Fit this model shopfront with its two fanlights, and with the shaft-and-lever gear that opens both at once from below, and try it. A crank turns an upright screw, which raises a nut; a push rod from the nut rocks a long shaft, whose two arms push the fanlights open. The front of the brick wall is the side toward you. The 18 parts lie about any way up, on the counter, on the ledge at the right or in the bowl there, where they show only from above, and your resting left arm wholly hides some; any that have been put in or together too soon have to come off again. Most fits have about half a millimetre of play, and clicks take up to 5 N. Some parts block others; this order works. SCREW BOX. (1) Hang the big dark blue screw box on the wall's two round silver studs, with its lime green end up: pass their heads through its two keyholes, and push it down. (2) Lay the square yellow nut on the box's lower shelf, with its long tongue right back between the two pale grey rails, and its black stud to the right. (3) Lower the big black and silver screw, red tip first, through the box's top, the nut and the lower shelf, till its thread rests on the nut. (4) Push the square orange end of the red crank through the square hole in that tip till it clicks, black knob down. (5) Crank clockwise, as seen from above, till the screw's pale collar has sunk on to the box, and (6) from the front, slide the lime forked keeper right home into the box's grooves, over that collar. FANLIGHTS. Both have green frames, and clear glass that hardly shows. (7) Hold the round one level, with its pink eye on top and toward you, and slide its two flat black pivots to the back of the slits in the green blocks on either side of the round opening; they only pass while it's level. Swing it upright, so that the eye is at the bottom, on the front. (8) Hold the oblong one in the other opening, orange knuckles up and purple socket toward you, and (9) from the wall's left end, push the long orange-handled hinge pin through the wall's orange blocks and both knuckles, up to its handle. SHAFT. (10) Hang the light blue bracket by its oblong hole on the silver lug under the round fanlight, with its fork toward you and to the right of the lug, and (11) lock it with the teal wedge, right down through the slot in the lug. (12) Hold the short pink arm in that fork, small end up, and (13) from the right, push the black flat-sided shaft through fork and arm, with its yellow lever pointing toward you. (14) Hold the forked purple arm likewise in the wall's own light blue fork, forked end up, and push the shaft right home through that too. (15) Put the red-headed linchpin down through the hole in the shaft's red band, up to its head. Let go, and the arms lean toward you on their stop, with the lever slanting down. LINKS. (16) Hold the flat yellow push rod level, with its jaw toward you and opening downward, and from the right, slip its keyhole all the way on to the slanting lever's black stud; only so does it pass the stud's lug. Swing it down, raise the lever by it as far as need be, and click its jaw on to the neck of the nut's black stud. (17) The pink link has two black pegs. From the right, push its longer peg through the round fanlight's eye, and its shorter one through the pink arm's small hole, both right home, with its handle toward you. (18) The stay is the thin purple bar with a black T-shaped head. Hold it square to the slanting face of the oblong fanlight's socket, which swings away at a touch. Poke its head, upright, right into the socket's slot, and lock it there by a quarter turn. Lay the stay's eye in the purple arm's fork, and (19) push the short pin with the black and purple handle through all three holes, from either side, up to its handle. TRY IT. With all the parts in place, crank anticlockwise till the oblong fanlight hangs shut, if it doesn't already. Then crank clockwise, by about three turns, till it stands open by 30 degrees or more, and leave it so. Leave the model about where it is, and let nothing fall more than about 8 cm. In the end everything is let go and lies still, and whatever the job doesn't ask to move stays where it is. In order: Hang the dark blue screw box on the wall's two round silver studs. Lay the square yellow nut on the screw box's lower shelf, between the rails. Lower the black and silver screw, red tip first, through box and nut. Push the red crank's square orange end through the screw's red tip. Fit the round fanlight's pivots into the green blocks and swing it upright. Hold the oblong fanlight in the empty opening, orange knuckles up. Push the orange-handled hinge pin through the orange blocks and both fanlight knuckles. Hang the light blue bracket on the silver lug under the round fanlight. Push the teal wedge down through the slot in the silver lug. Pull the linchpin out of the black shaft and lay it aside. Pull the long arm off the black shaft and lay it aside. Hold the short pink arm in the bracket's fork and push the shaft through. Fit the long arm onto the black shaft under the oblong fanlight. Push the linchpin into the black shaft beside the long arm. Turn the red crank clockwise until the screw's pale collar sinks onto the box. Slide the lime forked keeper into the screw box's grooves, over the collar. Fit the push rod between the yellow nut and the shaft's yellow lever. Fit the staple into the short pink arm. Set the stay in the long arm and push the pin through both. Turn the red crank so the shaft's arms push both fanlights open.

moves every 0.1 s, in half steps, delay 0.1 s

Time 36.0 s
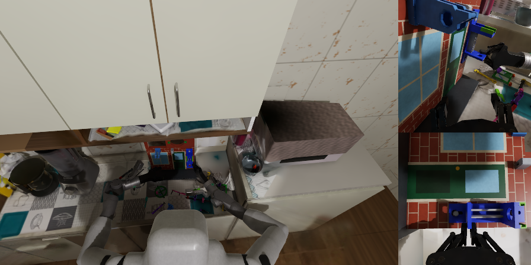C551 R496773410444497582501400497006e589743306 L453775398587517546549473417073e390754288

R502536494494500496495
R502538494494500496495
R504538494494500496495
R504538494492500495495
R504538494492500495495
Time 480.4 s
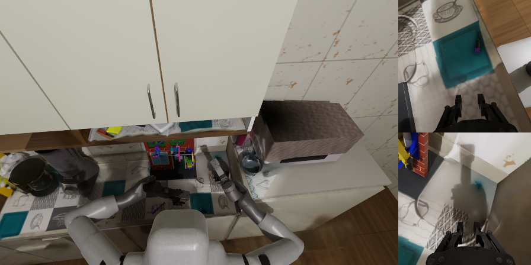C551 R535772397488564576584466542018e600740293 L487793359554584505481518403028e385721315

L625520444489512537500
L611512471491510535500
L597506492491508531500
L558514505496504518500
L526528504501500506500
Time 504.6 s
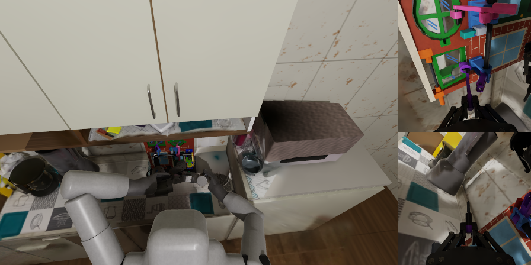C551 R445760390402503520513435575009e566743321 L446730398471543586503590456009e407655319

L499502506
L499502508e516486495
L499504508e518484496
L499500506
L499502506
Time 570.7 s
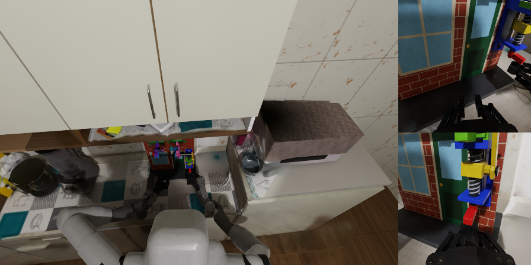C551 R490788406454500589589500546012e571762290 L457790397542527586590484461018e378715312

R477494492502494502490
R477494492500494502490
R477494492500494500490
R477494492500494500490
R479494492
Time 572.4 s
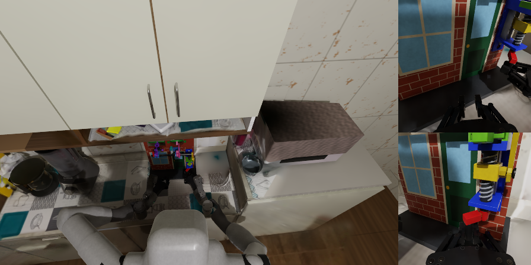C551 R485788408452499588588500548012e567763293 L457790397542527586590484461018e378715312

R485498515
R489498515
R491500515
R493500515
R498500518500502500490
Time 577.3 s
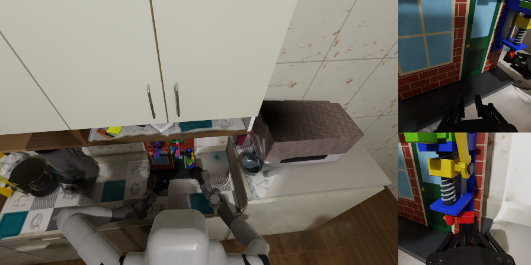C551 R496788415452498588588500548012e571760295 L457790397542527586590484461018e378715312

R500504480
R496504480
R490504477
R486504475498496500490
R484506477498496500505
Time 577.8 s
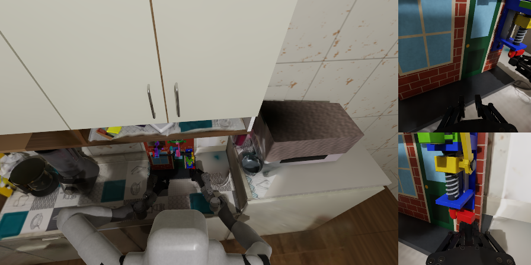C551 R496788411452499588588500548012e573761292 L457790397542527586590484461018e378715312

R482504480
R480504480
R478504480
R478504480
R477504482500494500500
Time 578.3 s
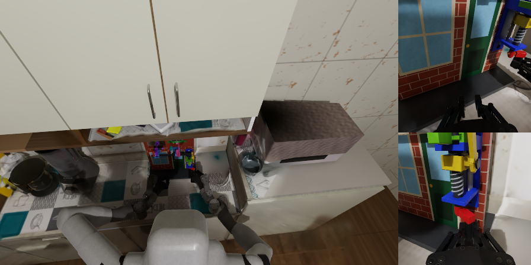C551 R495788409453499588588500547012e573761291 L457790397542527586590484461018e378715312

R475502482500494500500
R473502482500494500500
R471502482500494500500
R471502482
R467500481500494500500
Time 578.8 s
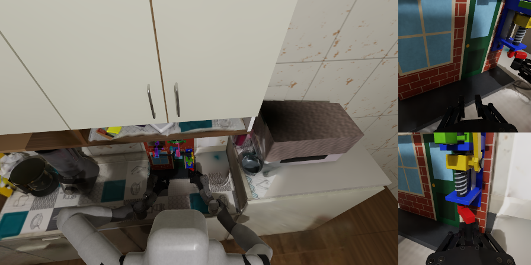C551 R495788408453499588588500547012e573761290 L457790397542527586590484461018e378715312

R465500481500494500500
R463500481500492500500
R461500481500492500500
R463498483500494500500
R467498485
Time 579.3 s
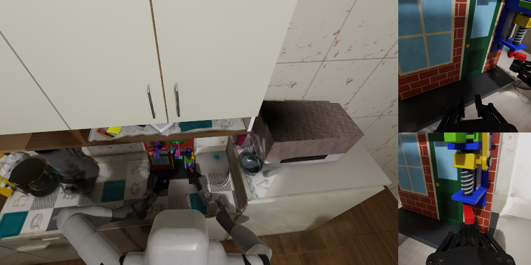C551 R492788407453499588588500547012e572762290 L457790397542527586590484461018e378715312

R467496487500494502500
R467496489500494502500
R468496493
R472496498
R474496502502496498500
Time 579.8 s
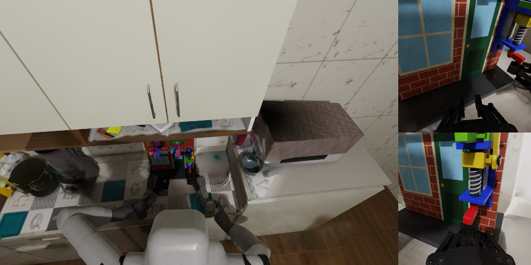C551 R490788406453499588588501547012e571762290 L457790397542527586590484461018e378715312

R471496506
R473496506
R474496504500496500500
R476496500
R476496498
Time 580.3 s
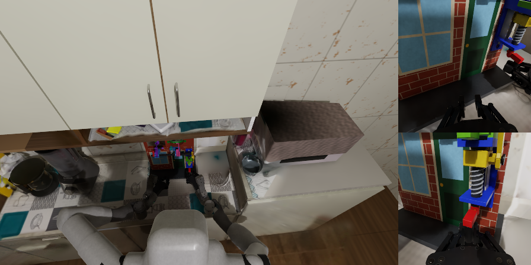C551 R489789408453499588588499547012e569762292 L457790397542527586590484461018e378715312

R478496496
R478494496
R478494494
R478494494
R478494494
R478496494
R478496494
R478494494
R478494494
R478494494
R480494494
R481494492500494502500
R481494490500492502500
R476494494502492502500
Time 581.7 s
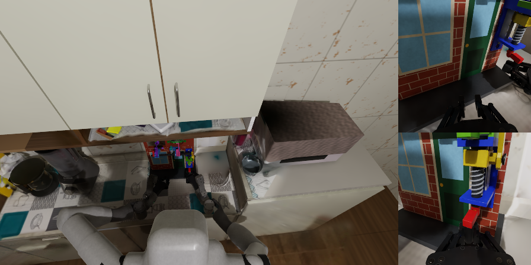C551 R488789408452500588588500548012e568762292 L457790397542527586590484461018e378715312

R472494498502494500500
R470496501
R470496503
R475496508
R479496508
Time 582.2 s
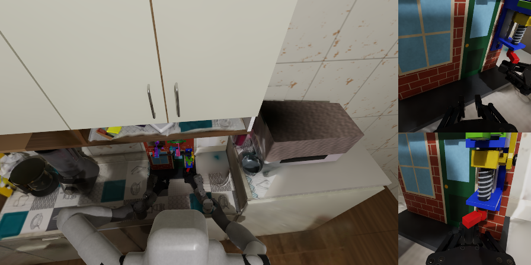C551 R485788409451499587587500549012e567762294 L457790397542527586590484461018e378715312

R483496511
R485498513
R489498515500500500500
R493498517
R495500512
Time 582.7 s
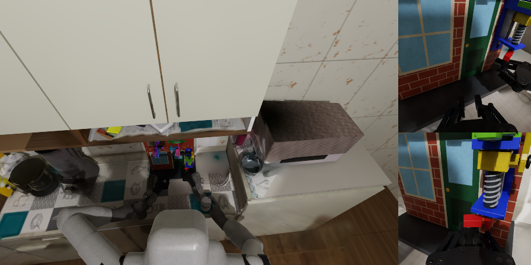C551 R482788413451499587587500549012e564762296 L457790397542527586590484461018e378715312

R497500508
R498500504
hold
hold
hold
R500502500500500500516
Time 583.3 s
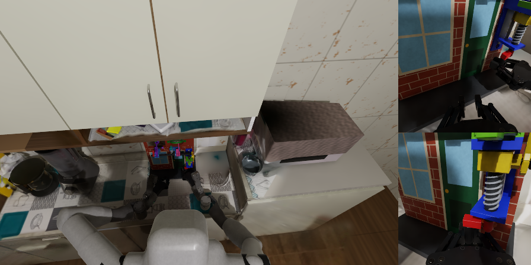C551 R482788413451499587587500549012e563762297 L457790397542527586590484461018e378715312

R500502500500500500516
R496498498500500500511
R493496493
R498496482
R504498474
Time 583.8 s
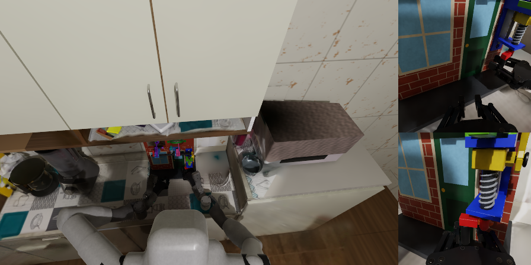C551 R484788413452499588588500548027e564762296 L457790397542527586590484461018e378715312

R507500466
R507498460
R508500458
R508500458
R508500458
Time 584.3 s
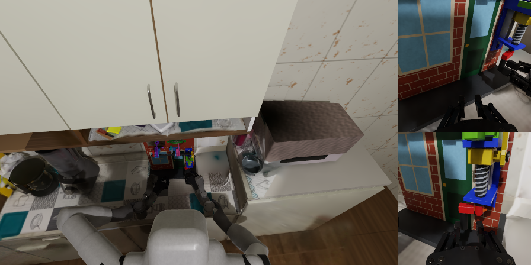C551 R488788406452499588588500548027e570762291 L457790397542527586590484461018e378715312

R508498458
R498498472
R491498485
R487496491
R489498493
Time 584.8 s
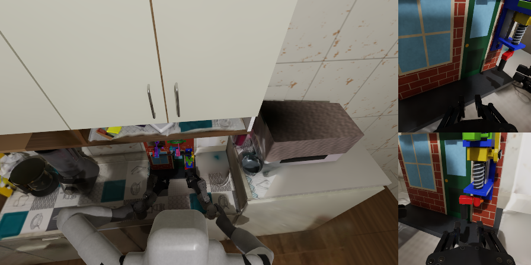C551 R491789401452499588588500548027e574762287 L457790397542527586590484461018e378715312

R489498493
R489498493
R490498495
R492498497
R496498498
hold
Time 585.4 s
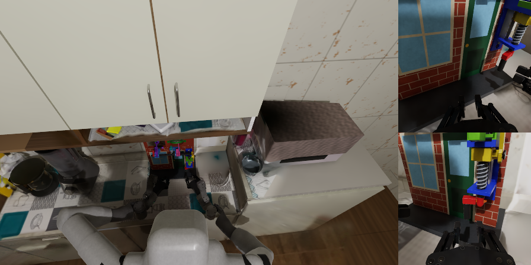C551 R490788400451499587587500549027e574762287 L457790397542527586590484461018e378715312

hold
hold
hold
hold
hold
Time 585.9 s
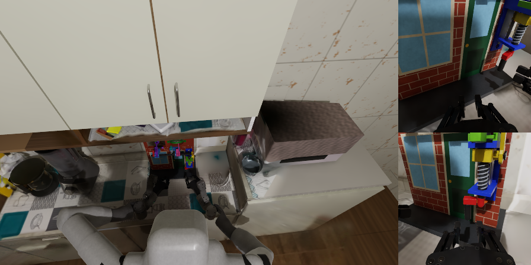C551 R490788400451499587587500549027e574762287 L457790397542527586590484461018e378715312

hold
hold
hold
hold
hold
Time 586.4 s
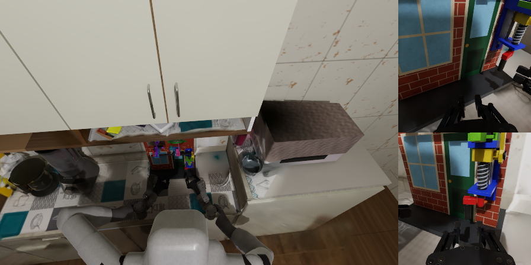C551 R490788400451499587587500549027e574762287 L457790397542527586590484461018e378715312

hold
hold
hold
hold
hold
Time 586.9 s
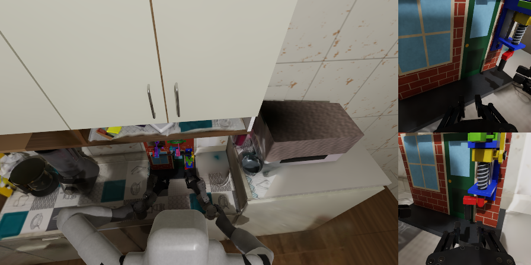C551 R490788400451499587587500549027e574762287 L457790397542527586590484461018e378715312

done
